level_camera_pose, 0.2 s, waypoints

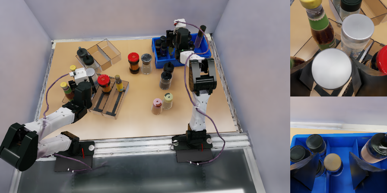R 168 815 820, -12 30 95, 99 0 13, 57. L -329 823 496, -32 30 90, 95 4 32, 58. Camera 955, 0 89 46, 100 0 0
R542704455488530595599500513057 L418706374468530590595504532058

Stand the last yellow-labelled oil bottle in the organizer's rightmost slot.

R542703456488528595599499513058 L419705375469528591595502531041
